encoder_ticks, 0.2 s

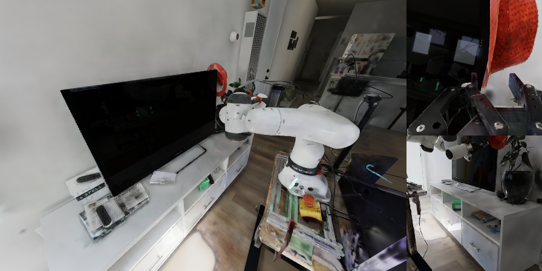R joints 30 88 -74 -132 -156 82 65, 557 -413 633, 95 -16 26, -22 -95 21, 49. Camera 163 674 958, 41 -74 -53, -87 -50 2
2387,3049,1208,548,275,2980,2790,49

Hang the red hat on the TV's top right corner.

2401,3042,1255,451,318,2895,2795,87
